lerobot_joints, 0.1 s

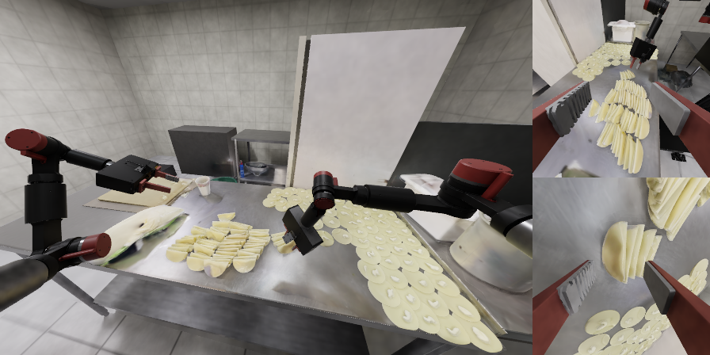R joints 0 82 -2 -84 75 75 -41, 488 -96 67, 31 17 -94, 82 45 35, 50. L joints -148 -69 81 -82 -87 117 42, 531 331 308, 11 -89 -43, -99 -13 1, 60. Torso joints 650. Base. Camera 100 2 583, 87 0 -50, 0 -100 0
{"right_j1.pos": 0.2, "right_j2.pos": 81.7, "right_j3.pos": -1.8, "right_j4.pos": -83.9, "right_j5.pos": 75.0, "right_j6.pos": 74.6, "right_j7.pos": -40.8, "right_grip.pos": 71, "left_j1.pos": -147.6, "left_j2.pos": -69.3, "left_j3.pos": 81.1, "left_j4.pos": -82.4, "left_j5.pos": -86.9, "left_j6.pos": 116.6, "left_j7.pos": 41.8, "left_grip.pos": 86, "t1.pos": 650.3, "forward.pos": 0.0, "left.pos": 0.0, "turn_left.pos": 0.0}

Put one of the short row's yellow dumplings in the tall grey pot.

{"right_j1.pos": -1.0, "right_j2.pos": 80.6, "right_j3.pos": -3.2, "right_j4.pos": -86.8, "right_j5.pos": 70.6, "right_j6.pos": 70.9, "right_j7.pos": -38.2, "right_grip.pos": 72, "left_j1.pos": -147.6, "left_j2.pos": -69.3, "left_j3.pos": 81.1, "left_j4.pos": -82.4, "left_j5.pos": -86.9, "left_j6.pos": 116.6, "left_j7.pos": 41.8, "left_grip.pos": 86, "t1.pos": 650.3, "forward.pos": 0.0, "left.pos": 0.0, "turn_left.pos": 0.0}
